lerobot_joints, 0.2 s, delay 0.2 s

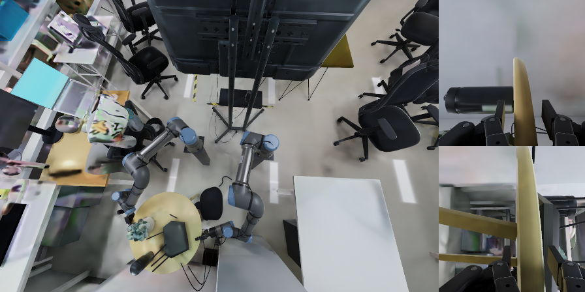R joints 80 -170 -58 -132 -35 90, -756 194 710, -42 91 0, 1 0 100, 40. L joints 51 -180 -36 -143 205 -89, -730 760 708, -90 -43 0, 0 -1 -100, 41. Camera -348 -12 2058, 28 7 -96, 10 -99 -5
{"right_j1.pos": 80.0, "right_j2.pos": -170.2, "right_j3.pos": -58.2, "right_j4.pos": -132.0, "right_j5.pos": -34.9, "right_j6.pos": 89.7, "right_grip.pos": 46, "left_j1.pos": 50.7, "left_j2.pos": -179.6, "left_j3.pos": -35.9, "left_j4.pos": -143.4, "left_j5.pos": 204.9, "left_j6.pos": -89.5, "left_grip.pos": 47}

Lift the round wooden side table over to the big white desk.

{"right_j1.pos": 80.0, "right_j2.pos": -170.2, "right_j3.pos": -58.2, "right_j4.pos": -132.0, "right_j5.pos": -34.9, "right_j6.pos": 89.7, "right_grip.pos": 30, "left_j1.pos": 50.7, "left_j2.pos": -179.5, "left_j3.pos": -36.0, "left_j4.pos": -143.4, "left_j5.pos": 204.9, "left_j6.pos": -89.5, "left_grip.pos": 29}
